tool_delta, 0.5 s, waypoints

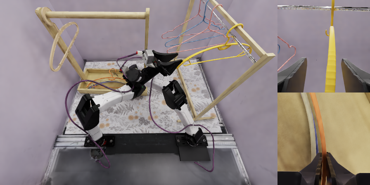R -118 781 592, -69 55 47, 48 -15 86, 5. L 160 370 401, 73 -63 24, 26 -6 -96, 41. Camera 850, -2 86 52, 100 2 0

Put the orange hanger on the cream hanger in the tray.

R482494504501496504495 L499500499500500500500
